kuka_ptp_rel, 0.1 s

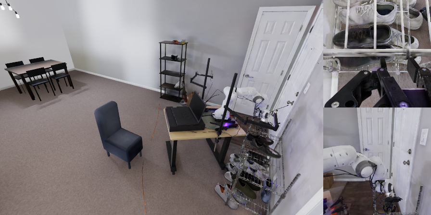R joints -9 82 9 -72 -44 125 -22, 539 -105 -230, -34 -42 -84, -79 62 1, 37. Camera -1028 -1585 1211, 9 85 -52, 99 -11 0

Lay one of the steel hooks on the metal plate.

PTP_REL {A1 -0.04, A2 0.01, A3 0.05, A4 0.01, A5 -0.06, A6 -0.02, A7 0.02}
GRIP(36.7)
